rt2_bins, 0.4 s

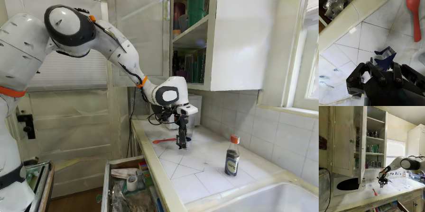R 674 -137 64, 11 -9 -99, 76 65 2, 60. Camera 209 -572 390, 56 80 -20, 82 -57 0

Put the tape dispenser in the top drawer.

0 128 128 127 128 127 128 196
